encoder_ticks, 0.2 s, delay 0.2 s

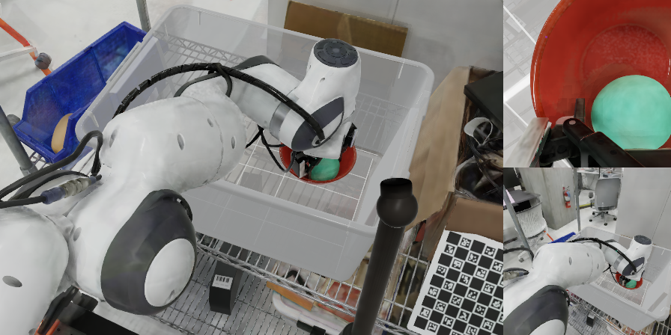R joints -3 75 -15 -47 20 128 104, 802 -138 39, 12 0 -99, 85 -52 10, 75. Camera 158 -296 907, 53 27 -80, 45 -89 0
2019,2902,1873,1510,2275,3501,3232,75

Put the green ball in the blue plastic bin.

2010,2912,1879,1530,2280,3501,3228,16
